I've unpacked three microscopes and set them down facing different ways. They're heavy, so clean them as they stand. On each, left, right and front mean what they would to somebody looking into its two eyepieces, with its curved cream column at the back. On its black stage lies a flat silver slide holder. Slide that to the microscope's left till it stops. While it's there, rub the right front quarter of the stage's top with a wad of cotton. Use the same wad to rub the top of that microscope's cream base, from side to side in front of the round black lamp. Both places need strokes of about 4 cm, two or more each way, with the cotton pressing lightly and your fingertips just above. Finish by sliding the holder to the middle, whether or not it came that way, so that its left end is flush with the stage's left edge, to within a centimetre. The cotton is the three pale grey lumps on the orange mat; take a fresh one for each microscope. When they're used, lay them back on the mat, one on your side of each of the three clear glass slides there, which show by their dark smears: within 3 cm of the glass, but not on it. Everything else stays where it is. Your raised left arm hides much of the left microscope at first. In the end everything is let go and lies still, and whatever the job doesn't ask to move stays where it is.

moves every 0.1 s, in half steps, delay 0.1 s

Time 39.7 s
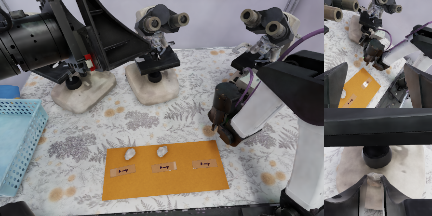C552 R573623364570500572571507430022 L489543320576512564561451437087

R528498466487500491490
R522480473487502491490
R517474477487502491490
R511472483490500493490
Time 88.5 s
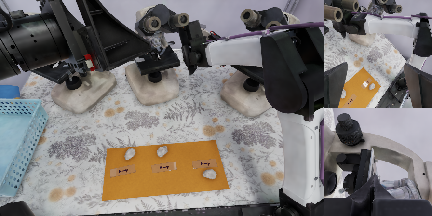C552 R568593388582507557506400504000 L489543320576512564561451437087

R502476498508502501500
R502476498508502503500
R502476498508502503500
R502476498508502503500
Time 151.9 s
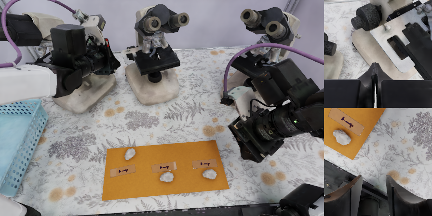C552 R556612306477592532575496565039 L463599380533537587594479473000

R498496506
R498496504
R498498504
hold
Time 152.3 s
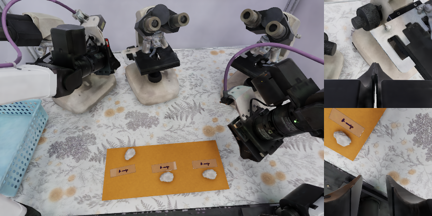C552 R555612306477591533576496565039 L463599380533537587594479473000

hold
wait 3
L514500503
L528500506
L537500510
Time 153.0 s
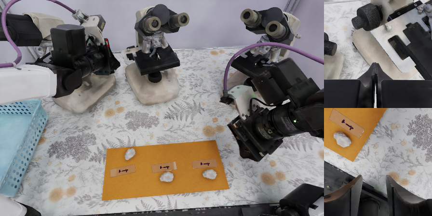C552 R555612307477591533576495565039 L463599380532537587594480474000

L543500513
L551500511
L547500511
L536498508
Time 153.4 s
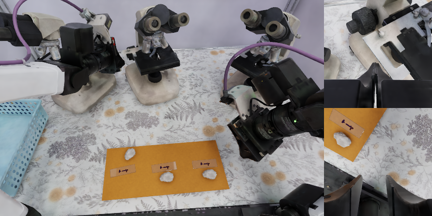C552 R555612307477591533576495565039 L467600383530537588595482475000

L540496507
L544490503500502494500
L548490503501504492500
L546488501501504492500
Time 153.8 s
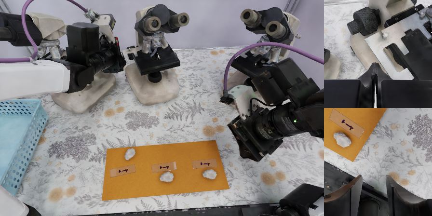C552 R555612307477591533576495565039 L468601384527538588596483478000

L548488501501506492500
L550488501501506492500
L554488503501508492500
L550486501501508492500
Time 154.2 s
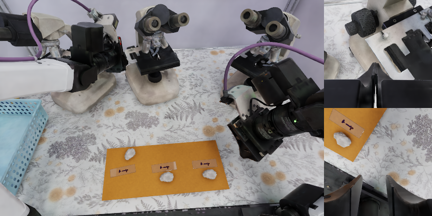C552 R555612307477591533576495565039 L469601385527538588596483478000

L544486499501508490500
L538486496501508490500
L538486496501508490500
L538486496501508490500
L538486496501508492500
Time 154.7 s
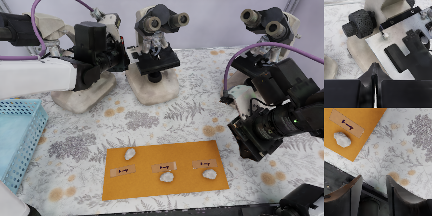C552 R555612307477591533576495565039 L470601385527539588596483478000

L534486496503508492500
L530486494502508494500
L522488495502506494500
L514488499502504496500
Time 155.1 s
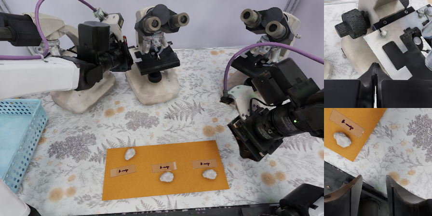C552 R555612307477591533576495565039 L473601385529539588595481477000

L506488500
L504490502
L502490502
L502490502
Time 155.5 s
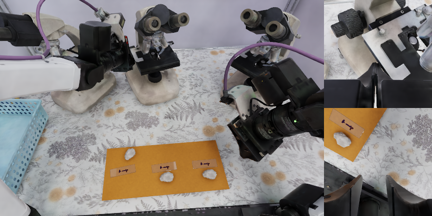C552 R555612307477591533576495565039 L475601385530539587595480476000

L502492502
L500492502
L500492502
L500492502
L500492502
L500492502
L500492502
L500492502
L500494502
L500494502
L486492495
L471492488
L459490475
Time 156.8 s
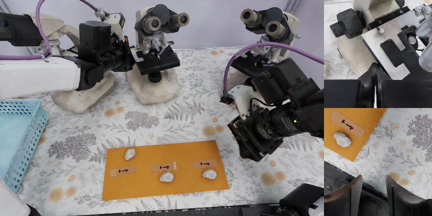C552 R555612307477591533576495565039 L475601385531538587595479475000

L448488463
L444494462501496512500
L440512468499494522500
L435538478494492534500
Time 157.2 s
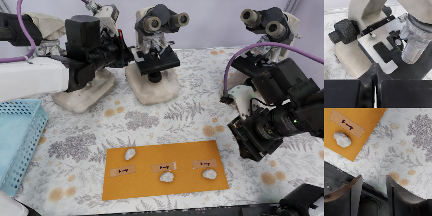C552 R555612307477591533576495565039 L475591381538530587592477468000

L429564481487488543500
L423572483485486549500
L419572481483486551500
L415564481485486553500
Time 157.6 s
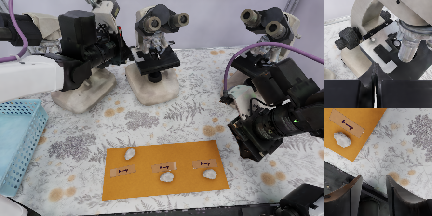C552 R555612307477591533576495565039 L473589381538530587592490463000

L413556480487484553500
L411550482488482555500
L409546484488482557500
L409542484488482559500
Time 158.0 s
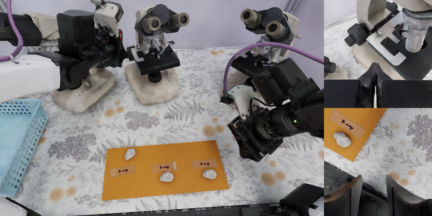C552 R555612307477591533576495565039 L470589379535533588592506461000

L409540484488482559500
L407540482488482561500
L405542480488484563500
L403540478490484567500
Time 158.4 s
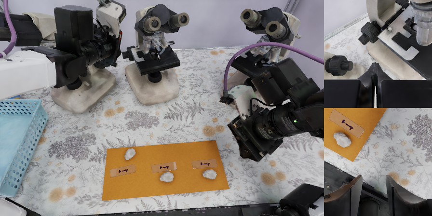C552 R555612307477591533576495565039 L466587380530535589589523461000

L403538476490484569500
L401536474489484571500
L399536474489484573500
L398536471489484575500
